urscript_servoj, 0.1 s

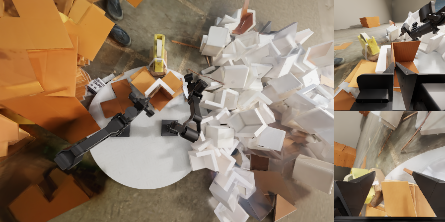R joints -26 87 40 10 -21 45, 387 -318 153, 83 0 -55, -48 -49 -73, 86. L joints -51 42 18 5 -10 1, 209 -14 218, 72 -62 -31, -67 -74 -7, 1. Camera 71 -11 867, 9 -19 -98, 1 -98 19
servoj([-0.4472, 1.5109, 0.6983, 0.1788, -0.3738, 0.7922]) # right
rq_move(1) # right
servoj([-0.8916, 0.7377, 0.3169, 0.0932, -0.1707, 0.0124]) # left
rq_move(251) # left

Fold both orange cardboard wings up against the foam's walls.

servoj([-0.4478, 1.5102, 0.7129, 0.1645, -0.3725, 0.7946]) # right
rq_move(0) # right
servoj([-0.8271, 0.8179, 0.2581, 0.2374, -0.1055, 0.0394]) # left
rq_move(255) # left
